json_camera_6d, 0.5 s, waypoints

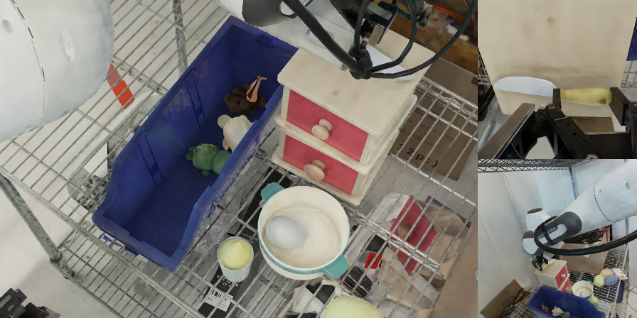R 133 -163 848, 23 28 93, -81 -48 34, 54. Camera 917, 0 -47 -88
{"arm": {"position": [0.133, -0.163, 0.848], "rotation": [-0.544, 0.831, -0.121, -0.809, -0.480, 0.341], "gripper": 0.054}}

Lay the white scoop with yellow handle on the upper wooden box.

{"arm": {"position": [0.139, -0.168, 0.861], "rotation": [-0.539, 0.837, -0.095, -0.809, -0.483, 0.336], "gripper": 0.014}}
